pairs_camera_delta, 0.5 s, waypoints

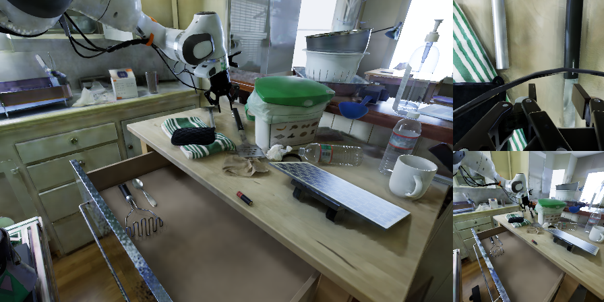R -4 -172 938, 17 73 66, 98 -20 -3, 44. Camera 389, 2 -89 -46

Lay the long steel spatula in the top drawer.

position x=+51 y=+15 z=+64 rotation rx=-0.5 ry=+0.8 rz=+1.0 grip=-1
